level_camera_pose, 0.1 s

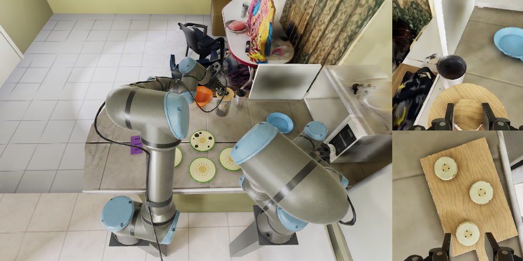R 498 942 446, 17 98 -3, -16 0 -99, 41. L 167 816 828, 67 71 22, 31 0 -95, 34. Camera 997, 1 82 57, 100 -1 0
R624736361517598497484500401041 L542704457567571522531500405034

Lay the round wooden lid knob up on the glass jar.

R624736361517598497484500401042 L542705457567571522531500405000
